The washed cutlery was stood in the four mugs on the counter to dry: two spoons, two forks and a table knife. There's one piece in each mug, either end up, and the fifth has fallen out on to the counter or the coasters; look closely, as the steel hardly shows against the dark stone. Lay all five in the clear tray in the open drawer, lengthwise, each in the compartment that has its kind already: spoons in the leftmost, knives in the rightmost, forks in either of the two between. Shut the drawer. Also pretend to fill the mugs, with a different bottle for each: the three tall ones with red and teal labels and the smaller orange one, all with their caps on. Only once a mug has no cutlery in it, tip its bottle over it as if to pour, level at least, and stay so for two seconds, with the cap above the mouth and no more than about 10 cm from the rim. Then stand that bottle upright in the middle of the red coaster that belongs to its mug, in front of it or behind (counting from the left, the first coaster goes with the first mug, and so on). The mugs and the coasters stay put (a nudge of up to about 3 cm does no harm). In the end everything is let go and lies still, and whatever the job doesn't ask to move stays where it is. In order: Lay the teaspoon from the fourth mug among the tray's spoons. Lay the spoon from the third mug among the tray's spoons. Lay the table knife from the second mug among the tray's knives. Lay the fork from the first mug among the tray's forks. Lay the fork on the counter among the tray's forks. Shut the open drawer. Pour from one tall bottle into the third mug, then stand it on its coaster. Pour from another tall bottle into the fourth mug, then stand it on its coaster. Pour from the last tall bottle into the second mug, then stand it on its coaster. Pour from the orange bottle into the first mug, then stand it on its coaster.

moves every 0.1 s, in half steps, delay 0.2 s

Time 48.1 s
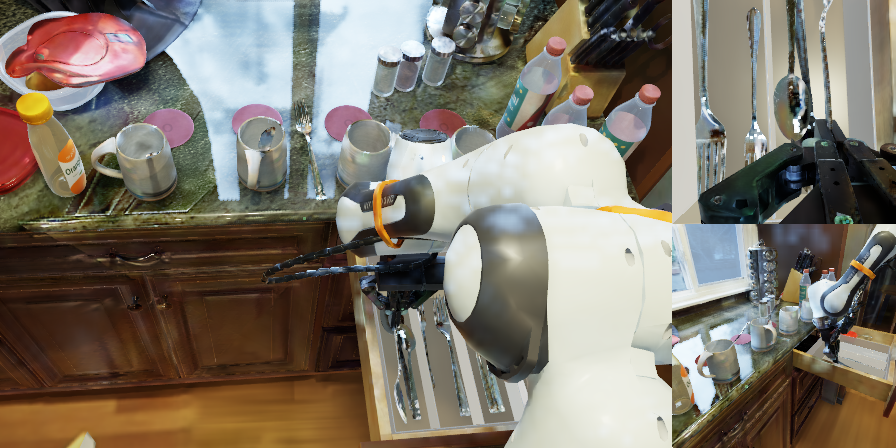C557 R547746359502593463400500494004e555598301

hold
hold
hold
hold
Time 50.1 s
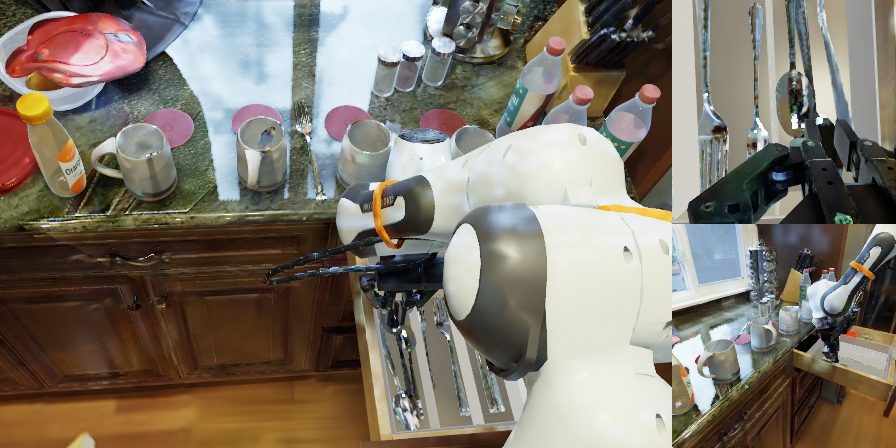C557 R547746360503593463400501494019e555598300

R478370506511472510500
R469378508516460515511
R465390506518454516511
R463402502518452516513
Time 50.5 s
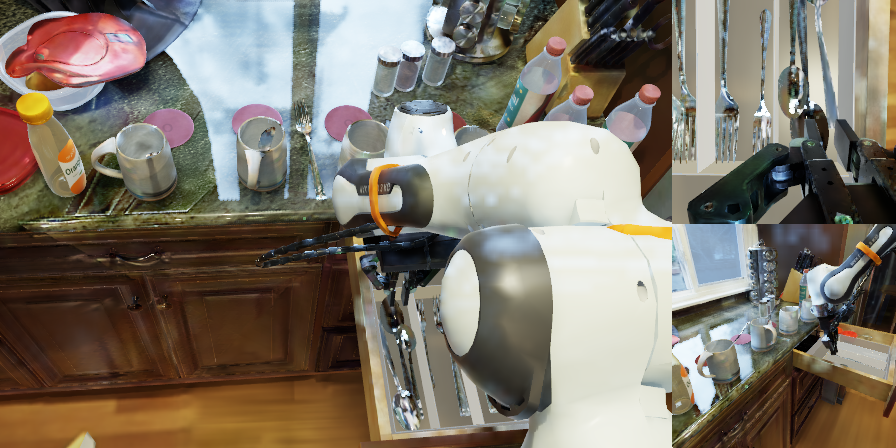C557 R546732363505595468401501486020e552593292

R464410504518452516505
R464418508521452517509
R464422513523450516505
R463426515524450518508
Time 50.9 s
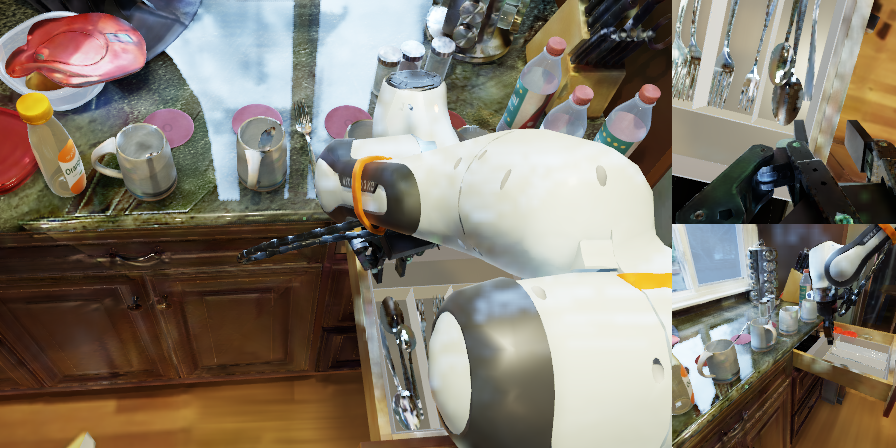C557 R540717366506598479407498463036e548587280

R461428516526450517500
R459430517526450517507
R458430518525450515500
R456430519525450515506
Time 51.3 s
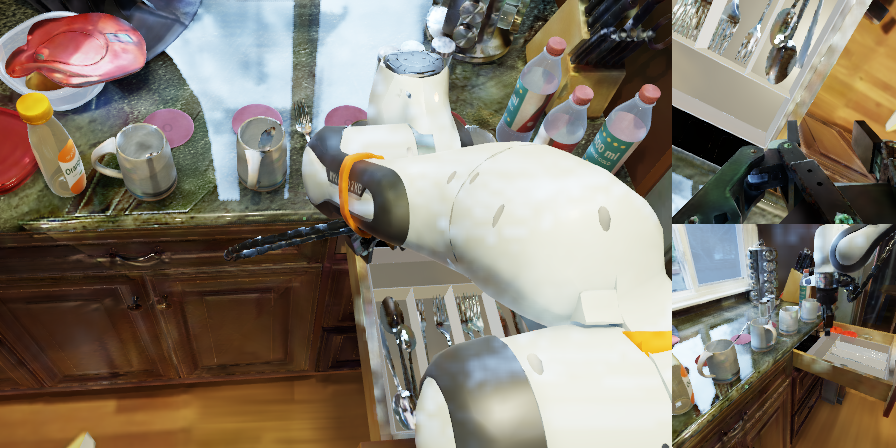C557 R534706370503600491419497441045e545584271

R457432521525450515500
R457432521525450515500
R457434522527450514500
R457434522527448516500
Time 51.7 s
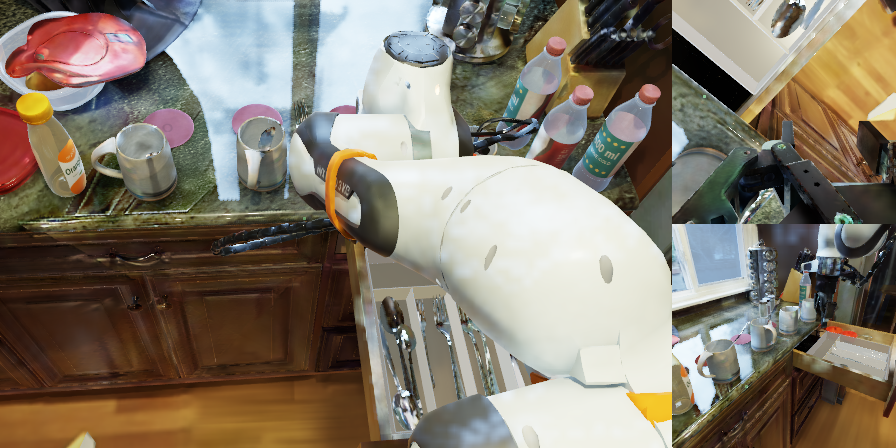C557 R527696374497600503436500423051e543583263

R457434522527448516500
R458432524527450514500
R457430525527450514500
R453428527527450514500
